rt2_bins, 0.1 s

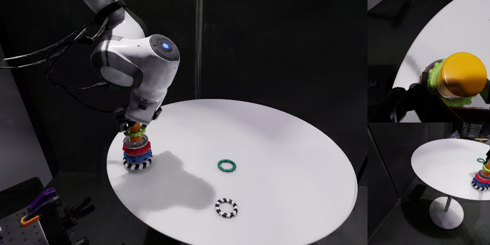R 474 71 138, 4 57 -82, 100 -8 -1, 66. Camera 178 -483 491, 60 64 -48, 73 -69 -1

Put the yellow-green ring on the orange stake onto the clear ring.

0 128 128 126 128 128 128 120
